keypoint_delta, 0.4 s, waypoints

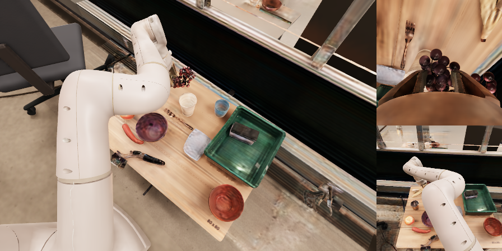R -71 707 601, 29 95 -10, 28 1 96, 56. Camera 876, 0 89 45, 100 0 0

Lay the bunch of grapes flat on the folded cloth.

R539487350520500553485498479
